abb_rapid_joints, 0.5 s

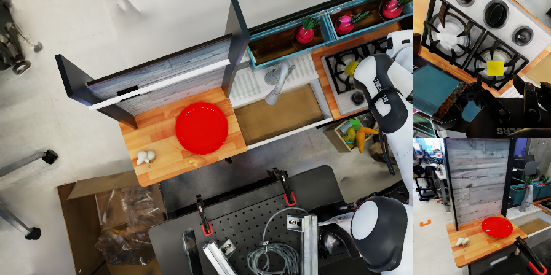R joints -43 66 3 -72 10 148 -84, 600 -492 217, 22 -2 -97, -56 82 -15, 65. Camera 494 77 1248, 4 -2 -100, -30 -95 0
MoveAbsJ [-42.7,66.1,2.7,-71.7,10.0,147.9,-84.4], vmax, fine, tool0;
g_MoveTo 64.7;

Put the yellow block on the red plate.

MoveAbsJ [-43.2,70.9,3.7,-66.6,9.0,146.5,-88.9], vmax, fine, tool0;
g_MoveTo 64.1;
